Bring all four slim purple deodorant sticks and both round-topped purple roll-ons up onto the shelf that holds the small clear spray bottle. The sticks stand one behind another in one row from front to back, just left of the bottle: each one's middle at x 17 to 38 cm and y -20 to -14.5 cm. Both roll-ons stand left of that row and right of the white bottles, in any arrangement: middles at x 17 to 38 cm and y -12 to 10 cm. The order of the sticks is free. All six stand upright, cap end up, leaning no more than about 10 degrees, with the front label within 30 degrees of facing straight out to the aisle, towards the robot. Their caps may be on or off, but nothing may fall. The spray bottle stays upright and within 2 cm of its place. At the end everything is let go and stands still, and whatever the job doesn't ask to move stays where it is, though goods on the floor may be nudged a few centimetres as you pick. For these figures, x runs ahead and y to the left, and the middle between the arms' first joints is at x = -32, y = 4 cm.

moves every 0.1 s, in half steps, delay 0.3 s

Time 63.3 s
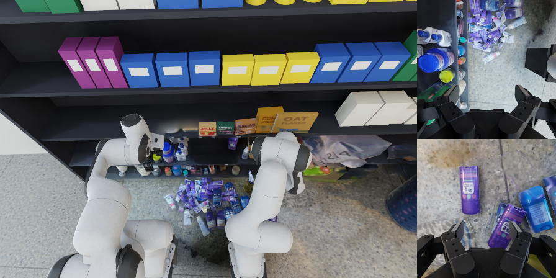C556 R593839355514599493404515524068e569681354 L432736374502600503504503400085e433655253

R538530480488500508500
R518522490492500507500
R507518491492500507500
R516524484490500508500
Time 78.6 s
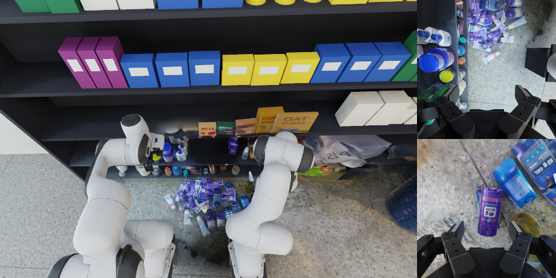C556 R584841365512599506416507554068e570678351 L432736374502600503504503400085e433655253

R503524509498506511500
R504522511499504509500
R501516510500504506500
R501512508500504506500
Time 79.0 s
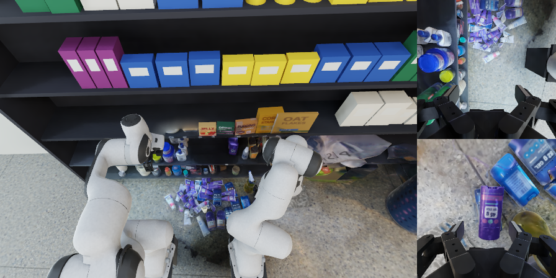C556 R586845367505600503419503558068e580684352 L432736374502600503504503400085e433655253

R502516506498504507500
R503516508498502507500
R503512508498502505500
R501506504
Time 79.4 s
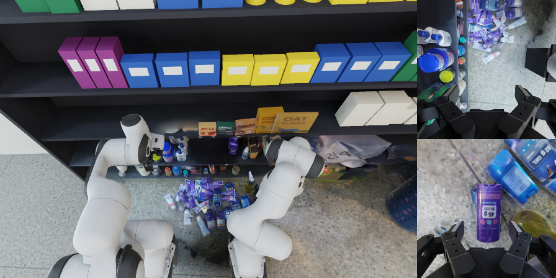C556 R586848368501600502421500561068e584689352 L432736374502600503504503400085e433655253

hold
Re505498496
Re506498494
hold
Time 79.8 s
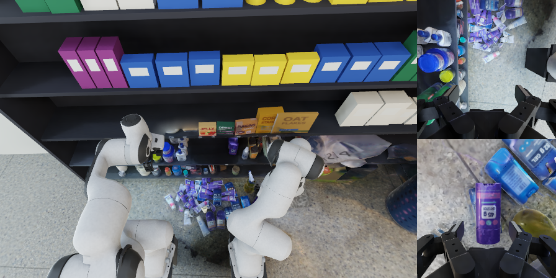C556 R587850369498600501422498562068e585692353 L432736374502600503504503400085e433655253

hold
R499498504
hold
hold
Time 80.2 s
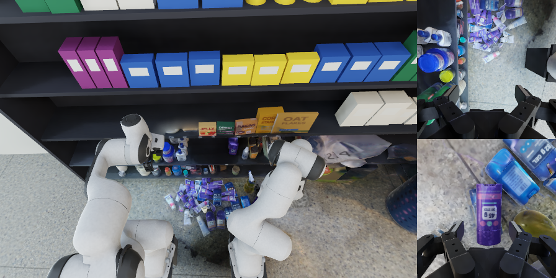C556 R587850369498600500421498562068e586692353 L432736374502600503504503400085e433655253

R501500496
R499500498
hold
hold
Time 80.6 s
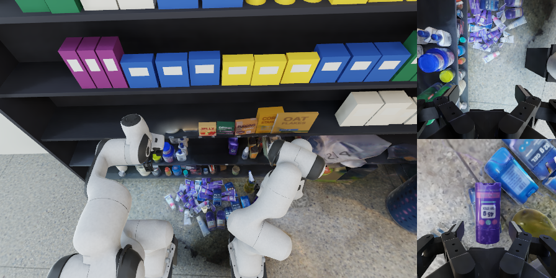C556 R587850369498600501421498562068e586691353 L432736374502600503504503400085e433655253

hold
R496528501503500501500
R494554500506500504500
R493562498
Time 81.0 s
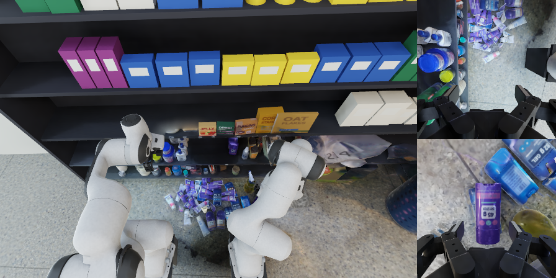C556 R587850369498600501421498562068e587692352 L432736374502600503504503400085e433655253

R501546497
R501526508
R493526511
R496522501500500500460
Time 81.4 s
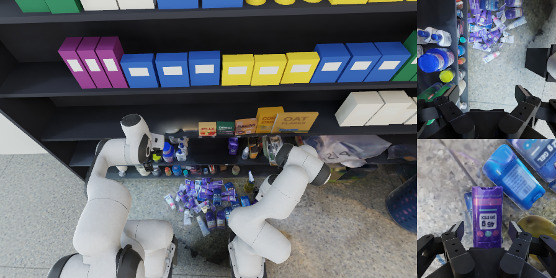C556 R586860368496600503422495562068e594699351 L432736374502600503504503400085e433655253

R501510497500500500460
R503498501500500500460
R499498503500498500460
R498500501500498500460
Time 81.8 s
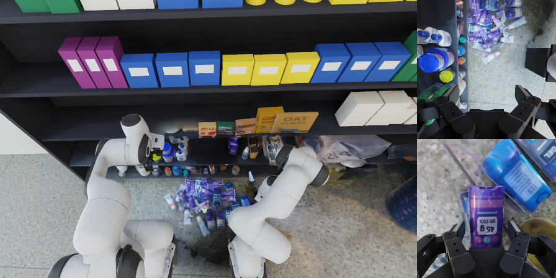C556 R586864369496600503422495562060e595703352 L432736374502600503504503400085e433655253

R500500500500500500460
R502500499500500500460
hold
hold
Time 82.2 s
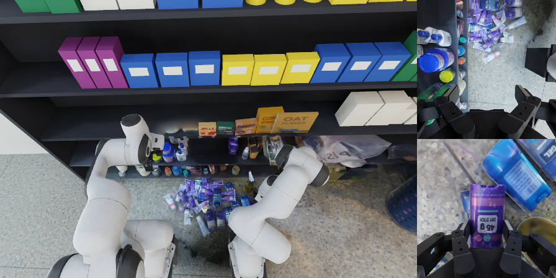C556 R586864369497600503421495561049e596703352 L432736374502600503504503400085e433655253

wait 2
R500470500
R498440501
R500418500
R497420499
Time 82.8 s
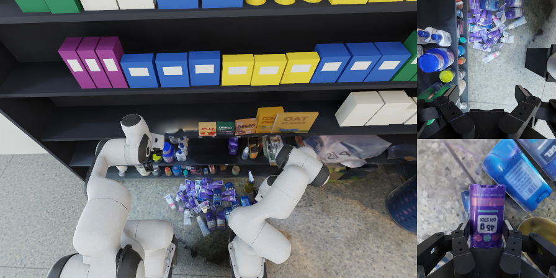C556 R586863369496600503421495561049e595701351 L432736374502600503504503400085e433655253

R497460497
R501490496
R501508496
R501504497
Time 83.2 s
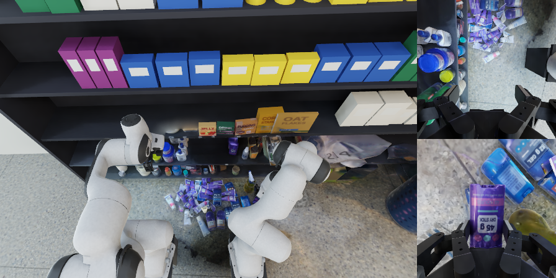C556 R586849370496600504421495561049e590691350 L432736374502600503504503400085e433655253

hold
hold
hold
hold
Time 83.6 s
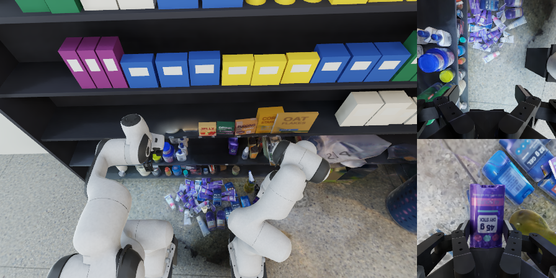C556 R586849369496600503421495561049e589690350 L432736374502600503504503400085e433655253

hold
R496464489505496485490
R495426479513492470490
R482408466516490462490
R477422464518490466490
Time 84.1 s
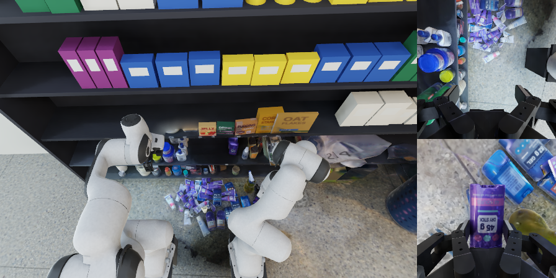C556 R586848369498600504421496561049e588687348 L432736374502600503504503400085e433655253

R474446473517488469490
R471446483518488468490
R458440496523490469490
R452442502525492470490
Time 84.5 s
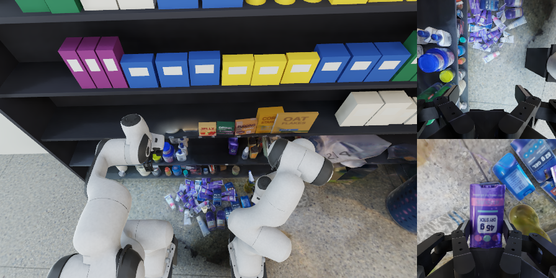C556 R583833363520597515417509555049e577668338 L432736374502600503504503400085e433655253

R445446517529494473490
R440446529532494476490
R440452540532494482490
R446460538530496487490
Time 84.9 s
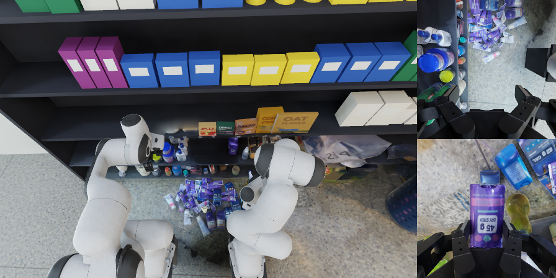C556 R575821363539586532416519551049e563658329 L432736374502600503504503400085e433655253

R461470533523498492490
R460472537523496494490
R455468541528494494490
R459472535525492493490
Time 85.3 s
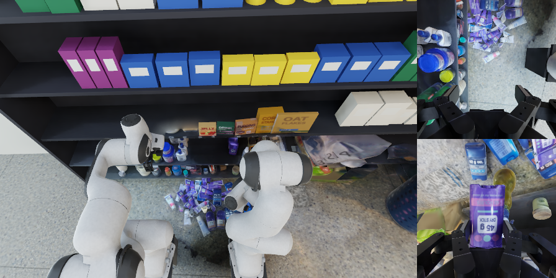C556 R564812370547572551416518552049e551653324 L432736374502600503504503400085e433655253

R459474534525490493490
R459472540528488494490
R465478533523490498490
R464480532523488498490
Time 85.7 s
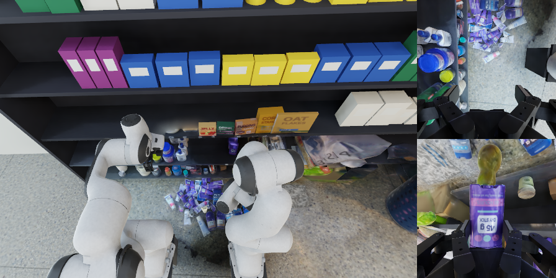C556 R555806378547560565415514550049e545653324 L432736374502600503504503400085e433655253

R465472540528484494490
R453468546534478494490
R457472541532480495490
R467472544532478495490
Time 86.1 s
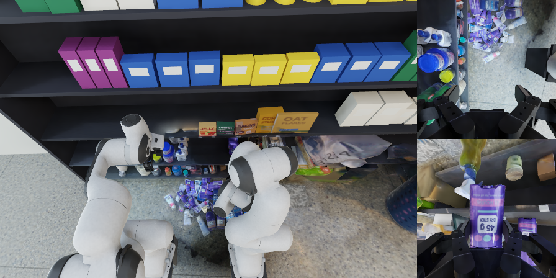C556 R550801384544548575412509546049e542654326 L432736374502600503504503400085e433655253

R467476544532478495490
R474478545533476497490
R479480548531476498490e481544555
R491496560525480498490e482544551
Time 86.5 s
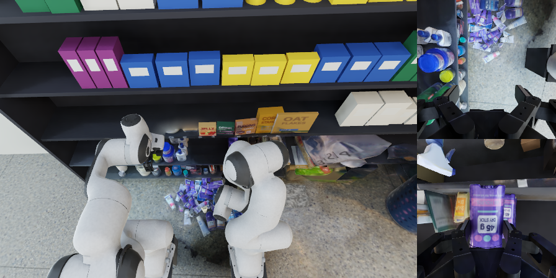C556 R541793394532523592405505532049e539660335 L432736374502600503504503400085e433655253

R498508566518486498490
R500512553511492500490
R503516539
R500514530e474510505
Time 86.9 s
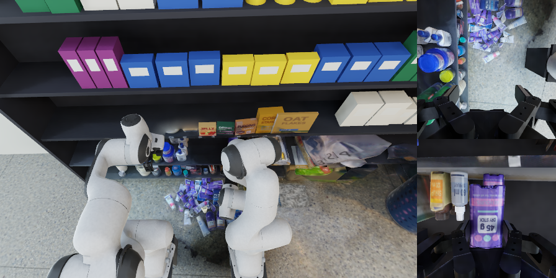C556 R538790404518504598402503518049e537668345 L432736374502600503504503400085e433655253

R499516534e466512506
R497514529
R498512520
R505508513
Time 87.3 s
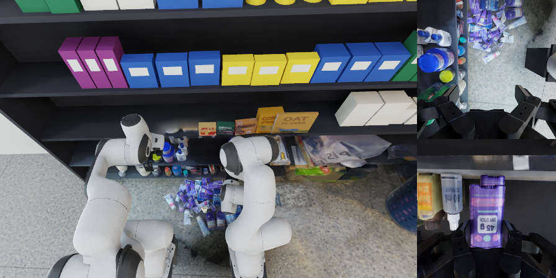C556 R539793412516501599401502516049e536673350 L432736374502600503504503400085e433655253

R500508513e477508500
R496508514e468506499
R496510514
R497510516
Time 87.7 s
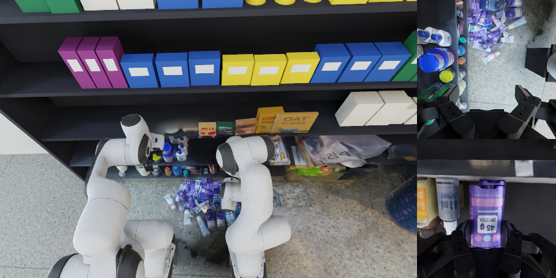C556 R540795416516501599401502516049e533675351 L432736374502600503504503400085e433655253

R505508513
R499504509e483504500
R495502504e482502496
R494500502
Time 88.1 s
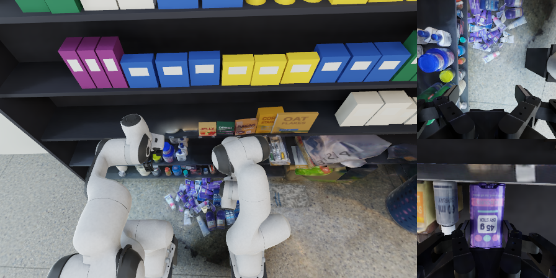C556 R540797418516501599401502516049e529676351 L432736374502600503504503400085e433655253

R496502501
hold
R496502501
R496500501
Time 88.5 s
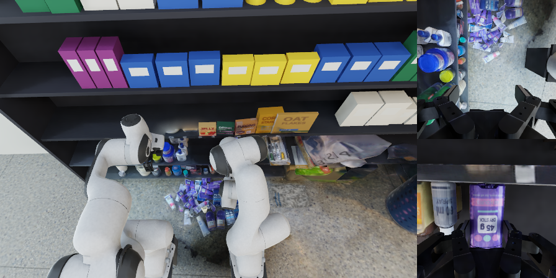C556 R539797419516501599401502516049e528676350 L432736374502600503504503400085e433655253

hold
hold
hold
R500498500500500500519
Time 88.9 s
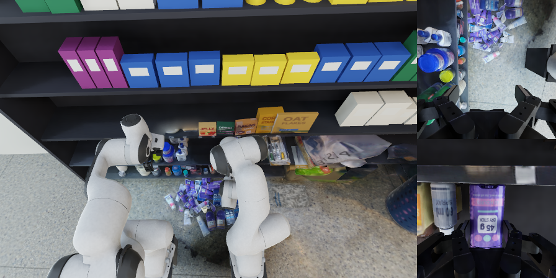C556 R539797419516501599401502516049e528676351 L432736374502600503504503400085e433655253

R500498500500500500519
R500498500500500500519
R500500500500500500513e480500492
R497492473500500500505e471492483
R490486446
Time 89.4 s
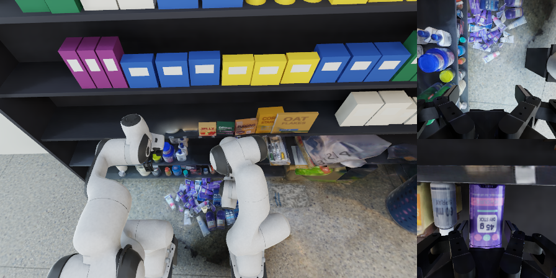C556 R539797419516501599401502516059e527676350 L432736374502600503504503400085e433655253

R485480427494500500500
R490480429489500500500
R491482444489500500500
R485504444480498498500
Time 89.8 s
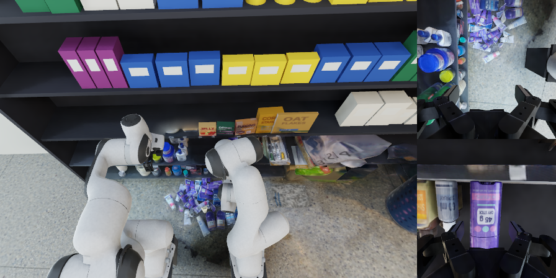C556 R538796412515501599401502515068e523674347 L432736374502600503504503400085e433655253

R478528442470496498500e500462451
R485520463477498500500e499470460
R482518468478498499500
R480538460470496498500
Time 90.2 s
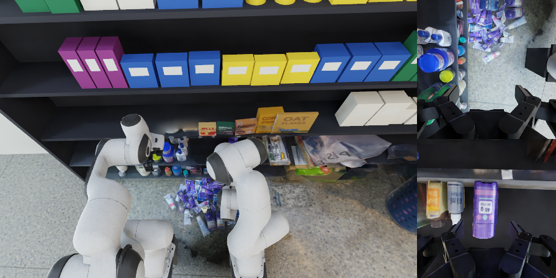C556 R535795399514514598401504514068e524667339 L432736374502600503504503400085e433655253

R472548450462494501500
R472540457466494499500
R474548456463496498500
R472550457464496500500
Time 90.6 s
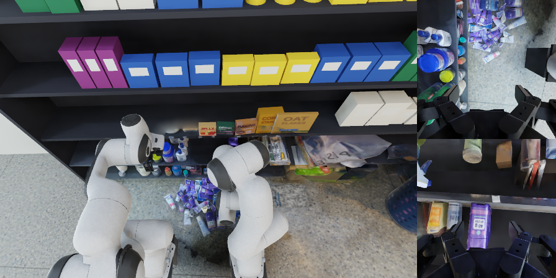C556 R531802390512534593401507510068e525662332 L432736374502600503504503400085e433655253

R469546460464494500500
R471546459466494499500
R473548459464494500500
R471550459463494498500
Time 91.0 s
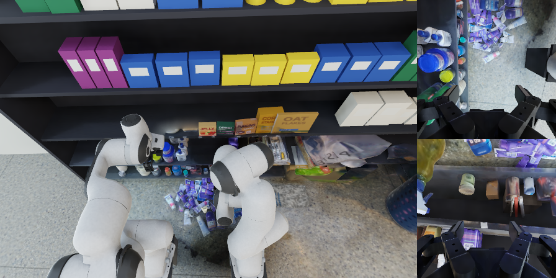C556 R525812380508557582400509504068e527659329 L432736374502600503504503400085e433655253

R473550459463494498500
R472548457464494500500
R471548455464494500500
R472548457464492500500
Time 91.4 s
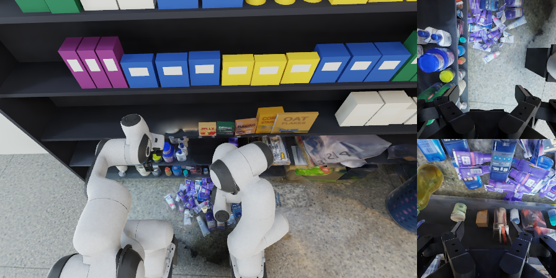C556 R519822370506576565401510497068e526660331 L432736374502600503504503400085e433655253

R472548457463492498500
R473548454463494498500
R472546457463494498500
R474544456463494498500
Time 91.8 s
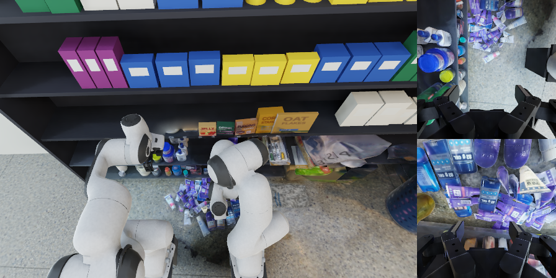C556 R513831360503590543401508490068e524665337 L432736374502600503504503400085e433655253

R477544457463494498500
R475544460465494497500
R484528478480496498500
R488526483483496500500
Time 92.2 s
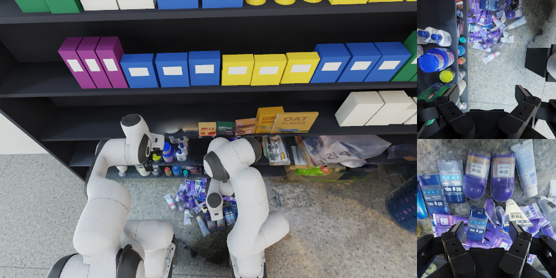C556 R508840349503598517401506484068e521674345 L432736374502600503504503400085e433655253

R492522477478496499500
R491530475476496498500
R491524493487498498500
R490514491491498499500
